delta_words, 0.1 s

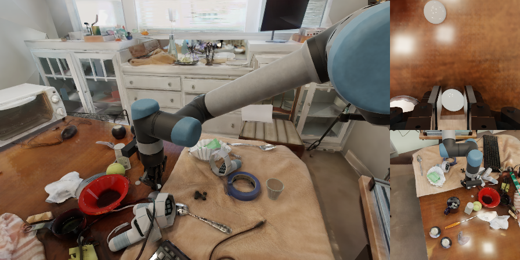R -140 497 468, -1 100 1, 39 0 92, 20. Camera 511, -1 52 86, 100 1 0

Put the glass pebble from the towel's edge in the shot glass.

R up 8 tipaway 0 close 20
